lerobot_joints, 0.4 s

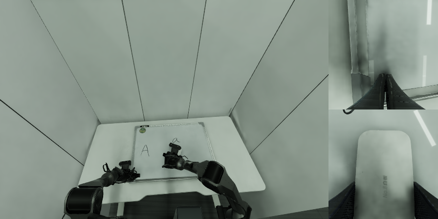R joints 54 126 -80 -43 51 105, 350 -40 39, 47 -24 -85, -41 -91 3, 58. L joints -2 90 -25 -48 19 41, 236 240 28, 21 -26 -94, -2 -96 26, 0. Camera -43 41 958, 68 -2 -74, -6 -100 -2
{"right_j1.pos": 53.7, "right_j2.pos": 126.2, "right_j3.pos": -80.4, "right_j4.pos": -42.8, "right_j5.pos": 51.2, "right_j6.pos": 104.7, "right_grip.pos": 57, "left_j1.pos": -2.5, "left_j2.pos": 89.6, "left_j3.pos": -25.1, "left_j4.pos": -48.4, "left_j5.pos": 18.7, "left_j6.pos": 40.7, "left_grip.pos": 0}

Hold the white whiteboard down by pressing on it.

{"right_j1.pos": 50.3, "right_j2.pos": 127.7, "right_j3.pos": -97.7, "right_j4.pos": -26.8, "right_j5.pos": 55.5, "right_j6.pos": 67.1, "right_grip.pos": 17, "left_j1.pos": -2.7, "left_j2.pos": 90.8, "left_j3.pos": -24.9, "left_j4.pos": -51.3, "left_j5.pos": 17.7, "left_j6.pos": 43.5, "left_grip.pos": 0}
